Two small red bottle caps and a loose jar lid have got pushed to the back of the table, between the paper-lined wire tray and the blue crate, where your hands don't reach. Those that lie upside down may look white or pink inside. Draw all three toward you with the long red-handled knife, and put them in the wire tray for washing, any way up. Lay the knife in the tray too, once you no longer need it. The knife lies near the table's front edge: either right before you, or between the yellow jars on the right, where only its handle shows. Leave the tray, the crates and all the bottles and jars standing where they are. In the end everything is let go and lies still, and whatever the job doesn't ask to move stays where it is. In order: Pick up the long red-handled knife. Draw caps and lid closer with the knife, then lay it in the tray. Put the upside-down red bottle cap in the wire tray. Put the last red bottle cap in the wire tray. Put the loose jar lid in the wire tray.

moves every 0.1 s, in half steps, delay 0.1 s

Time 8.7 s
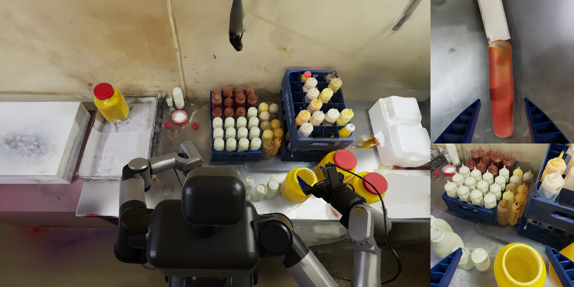C563 R594734337472559576593496537102e590698223 L470828361499599490401500516052e422731334

L499516498500500500460
L499506498500500500460
L500502500500502500461
L502502499500502500474
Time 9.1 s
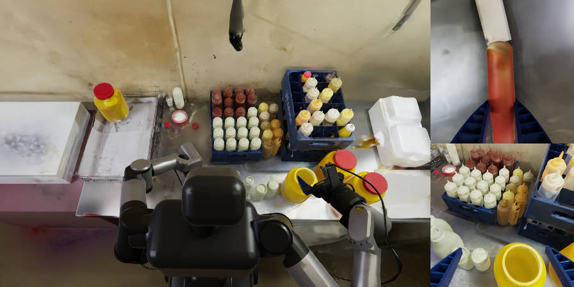C563 R594734337472559576593496537102e590698223 L470831361499599490401500516026e423733333

L502500499500500500474
L500500500500500500474
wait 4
L497486497500492500490
L492472497500484500490
L476462495500462500490
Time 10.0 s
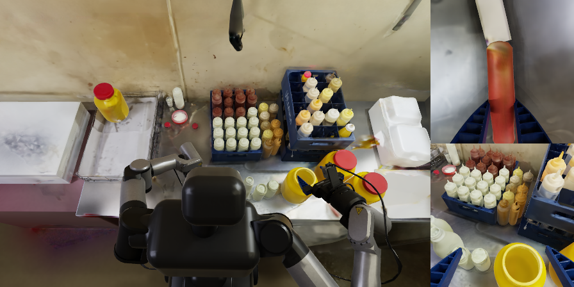C563 R594734337472559576593496537102e590698223 L469830360499599489401500512026e421732333

L464458491500444500490
L451472486500430500490
L445486484500422500490
L442496481500420500490e428490469
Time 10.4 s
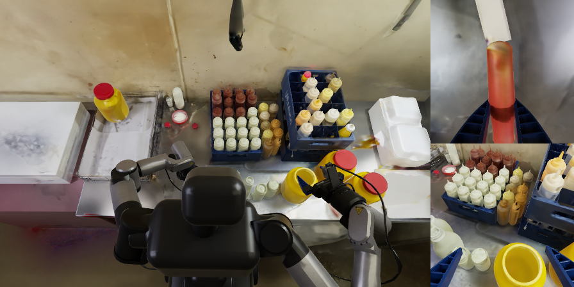C563 R594734337472559576593496537102e590698223 L462823358503599490405500468027e409730330

L442496481500420500490e431488466
L442496481500420500490
L443496483500418500490
L443496483500420500490
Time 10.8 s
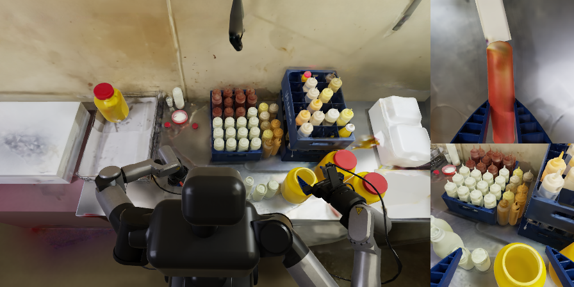C563 R594734337472559576593496537102e590698223 L450823355508599494441500419027e396728323

L443496483500420500490
L450498489500418500490
L459500496500418500490
L470500506500420500490
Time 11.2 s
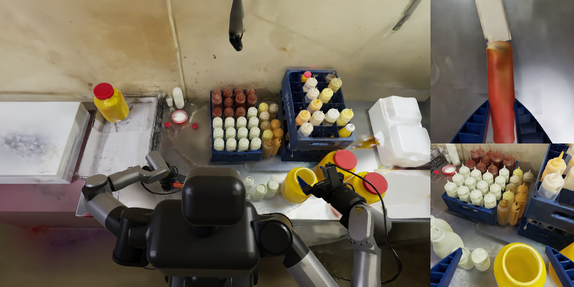C563 R594734337472559576593496537102e590698223 L440822352510599500499500400027e387728315

L478500514500420500490
L489502524503420501490e505528481
L499504529500420500490e515534489
L510506533499418498490
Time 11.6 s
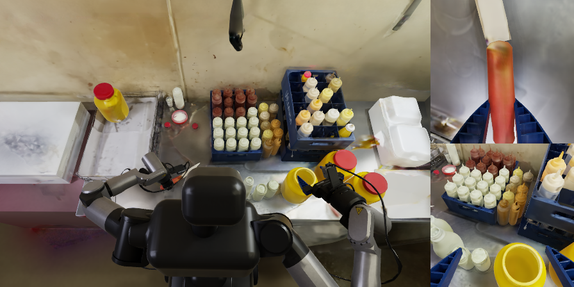C563 R594734337472559576593496537102e590698223 L436823356508599506556500417027e386731310

L506504541500418500490
L509510537502428499490
L508514534502434499490
L505524517500454500490
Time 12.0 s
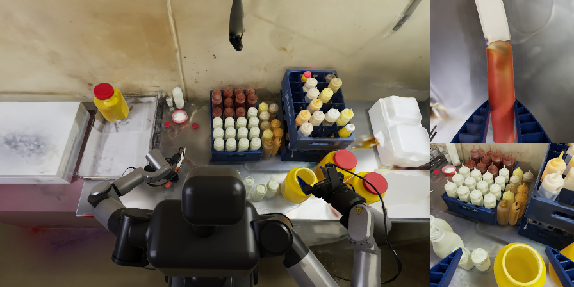C563 R594734337472559576593496537102e590698223 L437825363504599510592500461027e391737311

L504532509500474500490
L501528502498486501490e511500511
L500518500498492501490e504492514
L497504503501498502526
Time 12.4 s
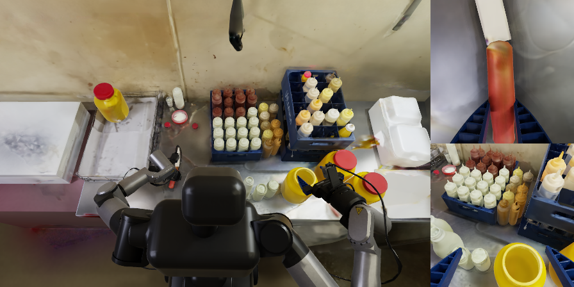C563 R594734337472559576593496537102e590698223 L439831364502599510598500479027e396740312

L495500504500498500526
L497498503500498500522
L497498503500500500505
L497498503
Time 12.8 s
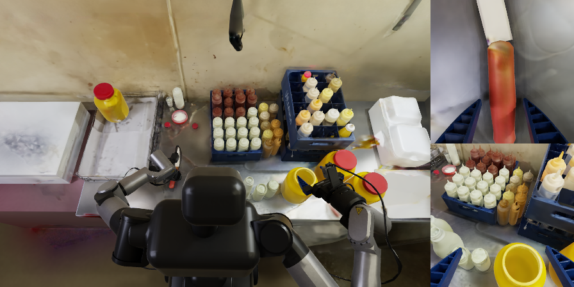C563 R594734337472559576593496537102e590698223 L438831365502600510598500480051e396740313

hold
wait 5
L501486497508500499500
L500472496518500497500
L499464487536500493500
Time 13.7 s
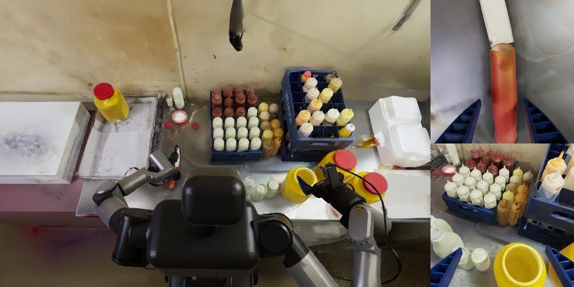C563 R594734337472559576593496537102e590698223 L438829365503599514598500480051e393739310

L497462482552500489500
L498476468559502486500
L496488465564502486500
L495496458564500486500e663626166
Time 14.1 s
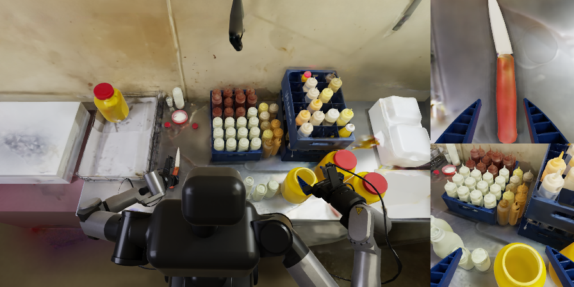C563 R594734337472559576593496537102e590698223 L438821365511584553598501479051e385740290

L488500457565494484500e732600181
L457494470577486483500e711548248
L417504457580476490500e660510324
L420506454565476494500e604496397
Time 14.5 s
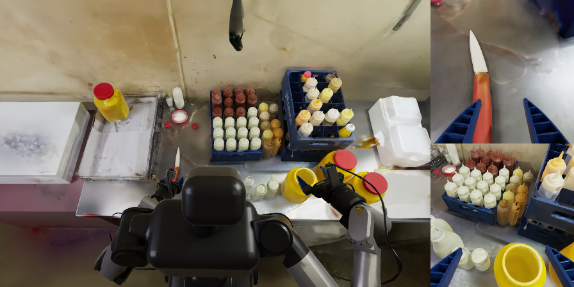C563 R594734337472559576593496537102e590698223 L445819363526557578596496471051e404754253

L442502460549482497500e561496448
L469506472523490499500e526498480
L493508488
hold
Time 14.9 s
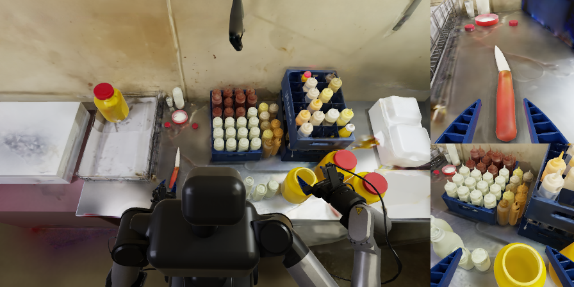C563 R594734337472559576593496537102e590698223 L436819357519534592598500479051e415754242

hold
hold
L504514505
L507526510
L510540518
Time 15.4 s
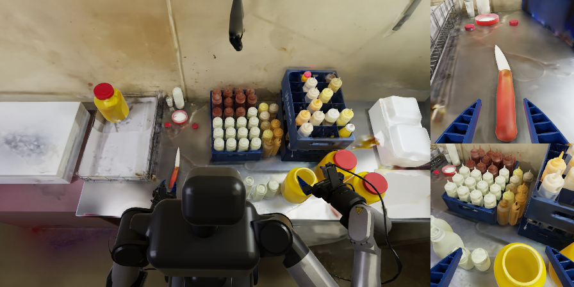C563 R594734337472559576593496537102e590698223 L436821358519534592598500480051e416755243

L511550521
L508542518e493516544
L505526513e484510535
L504512505500502500460
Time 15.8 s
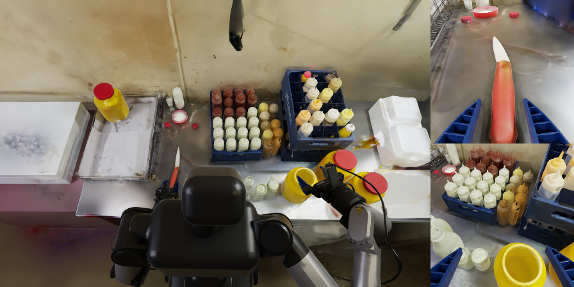C563 R594734337472559576593496537102e590698223 L437829361519534592598500480051e417758251

L503504503500502500460
L501500502500500500462
L500500500500500500474
L500500500500500500474
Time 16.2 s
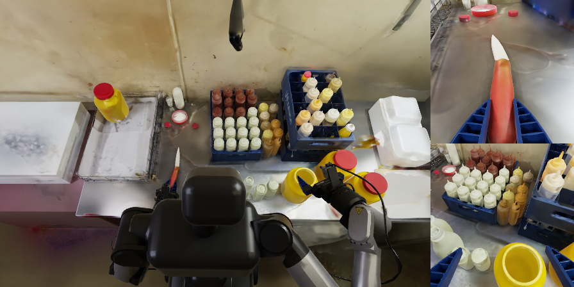C563 R594734337472559576593496537102e590698223 L438830362519534592598500479027e415759252

L500500500500500500474
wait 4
L500486500496500500490
L503472501494500500490
L502438506490500502490
L502412510486500502490
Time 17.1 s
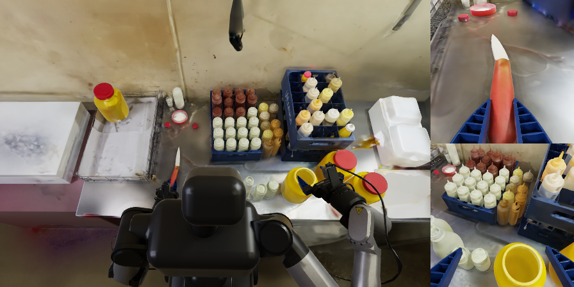C563 R594734337472559576593496537102e590698223 L439827362520538590598500479027e416758250

L516402537481500501490
L528412556474500505490
L541410581470498506490e582546572
L546412593466498506490e567552628
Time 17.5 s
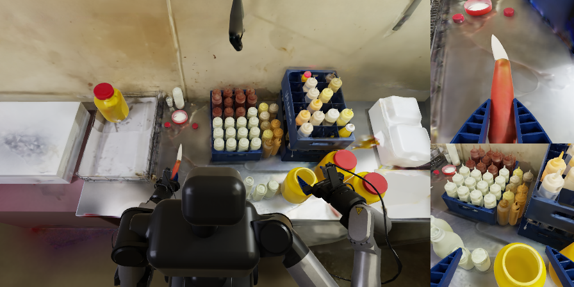C563 R594734337472559576593496537102e590698223 L443812368518556581598499478027e422758250

L552412602462498503490
L554406607463500505490e518518718
L557402610463502505490e509482737
L552406608466504508490
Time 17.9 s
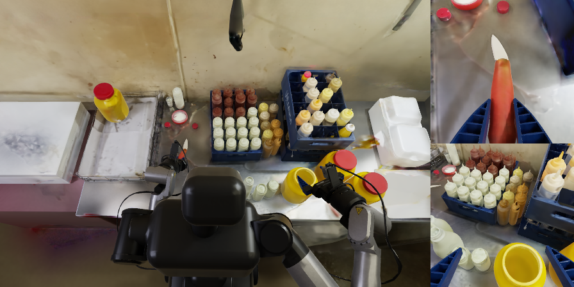C563 R594734337472559576593496537102e590698223 L452798385515579560598496481027e428762283

L549418596468502507490
L520438583459500517490e397286730
L493440575473496518490e478334653
L500448556489498509490
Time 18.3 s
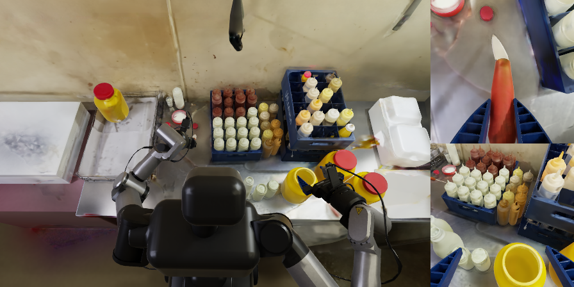C563 R594734337472559576593496537102e590698223 L463785402514591539598493480027e412738325

L506484519494500502490
L504494505
hold
hold
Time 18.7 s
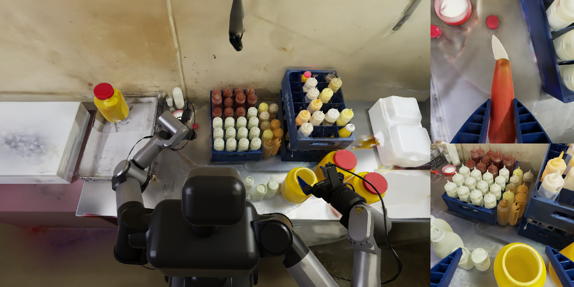C563 R594734337472559576593496537102e590698223 L463780406512593536598495481027e415729333

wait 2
L502502514
L503502527
L507502553
L509504572e548446536
L509506579499500503490e562438539
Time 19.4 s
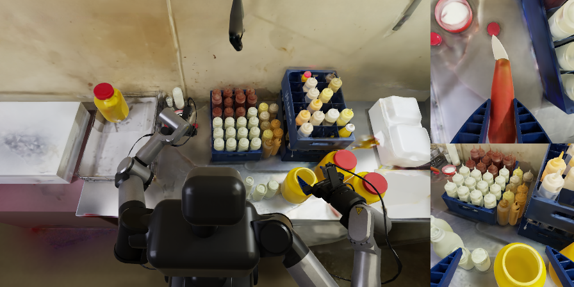C563 R594734337472559576593496537102e590698223 L464782414512593536598495481027e420726336

L503506579
L508518549
L505530522
L502536506
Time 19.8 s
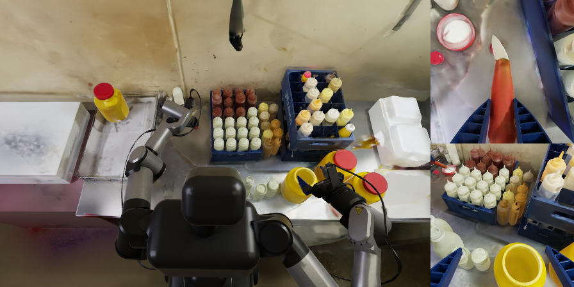C563 R594734337472559576593496537102e590698223 L465785427511593536598496480027e432717342

L503530501
L500516489
L496506476
L491502463
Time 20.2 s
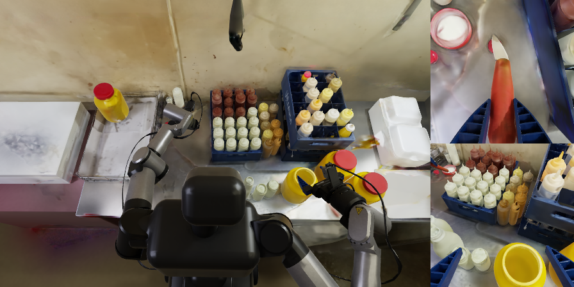C563 R594734337472559576593496537102e590698223 L465790425511593535598496481027e433719341

L490502456
L491504452
L489504453
L489504453e443508483
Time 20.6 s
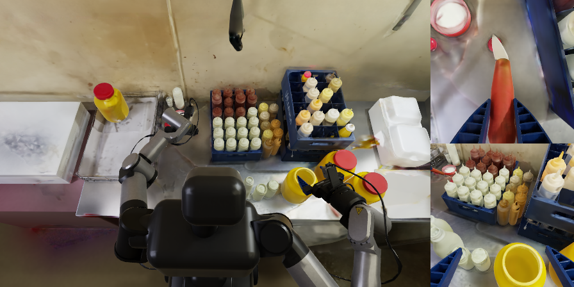C563 R594734337472559576593496537102e590698223 L464790417511593535598496481027e422725337

L489502453e445500484
L491502452
L492504449
L492502460
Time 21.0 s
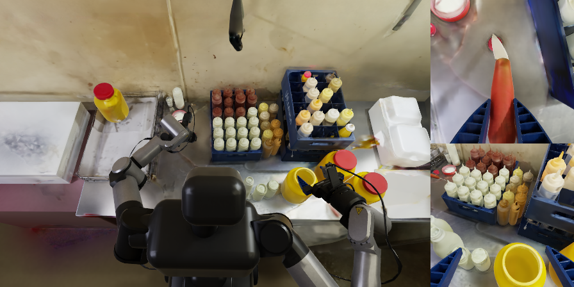C563 R594734337472559576593496537102e590698223 L462790407511593536598496481027e412726334

L492502471e466486492
L496502484e478484500
L496500495
hold
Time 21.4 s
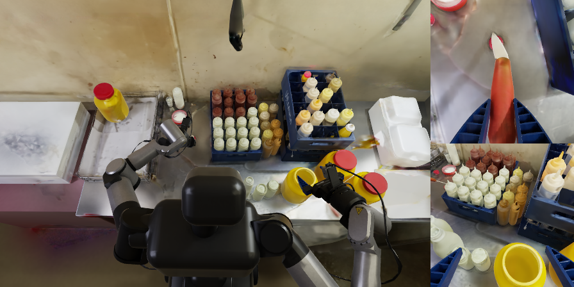C563 R594734337472559576593496537102e590698223 L461791401511593535598496481027e407725332

hold
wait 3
L499498487
L497498473
L493502457
